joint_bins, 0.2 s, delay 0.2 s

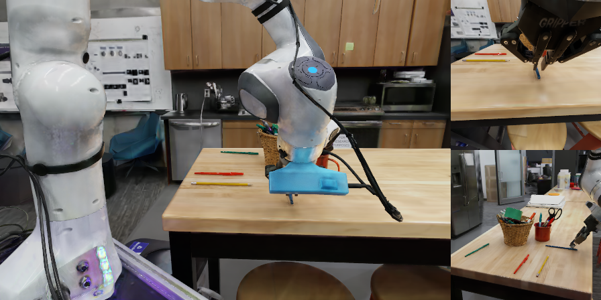R joints -13 4 -28 -148 71 141 -133, 393 -241 29, 50 29 -82, 50 -87 0, 18. Camera -200 -502 306, 76 59 -26, 61 -79 -2

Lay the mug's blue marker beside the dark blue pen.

129 114 135 125 132 136 174 79
